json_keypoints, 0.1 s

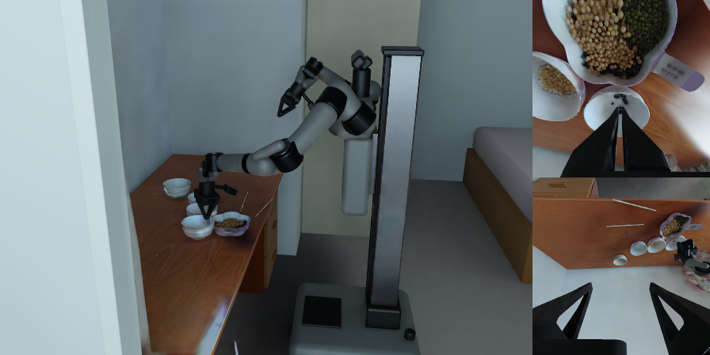R 279 -246 374, 57 6 -82, -1 100 7, 89. L 504 127 77, 4 3 -100, -54 84 0, 5. Camera 76 1790 845, 12 -93 -34, -99 -13 0
{"right": {"points": [210.5, -253.8, 472.6, 279.6, -300.7, 370.5, 278.2, -191.6, 378.0]}, "left": {"points": [498.7, 123.4, 197.3, 497.4, 137.7, 77.5, 510.8, 116.8, 77.4]}}

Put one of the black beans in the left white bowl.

{"left": {"points": [507.5, 128.8, 188.9, 508.6, 141.8, 69.2, 519.5, 123.4, 69.2]}}
